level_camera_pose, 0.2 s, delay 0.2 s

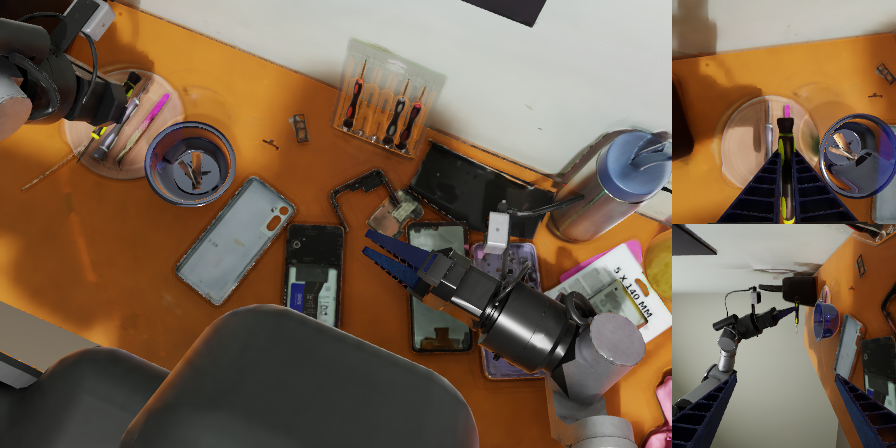R 43 963 182, -83 0 55, 0 100 0, 102. L -273 1002 381, 32 90 31, 85 -12 -51, 12. Camera 1105, 0 98 21, 100 0 0
R511741296417500555500600500102 L432750345532590531585488449012

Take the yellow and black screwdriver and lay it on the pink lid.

R511741296417500555500600500103 L422752352522591535585499448000
